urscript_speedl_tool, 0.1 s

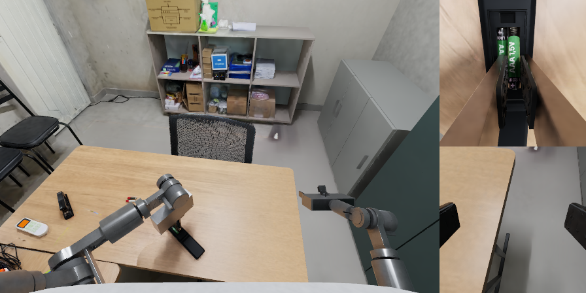R 415 793 548, -2 68 74, 100 1 2, 94. L -179 855 425, -2 100 2, 67 0 75, 9. Base. Camera 901, 0 68 74, 100 0 0

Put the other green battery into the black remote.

speedl(in_tool([0.000, 0.000, 0.000, 0.00, 0.00, 0.00]), a=5) # right
rq_move(0) # right
speedl(in_tool([0.004, -0.001, 0.014, 0.00, 0.00, 0.00]), a=5) # left
rq_move(246) # left
set_base([0.000, 0.000, 0.00])
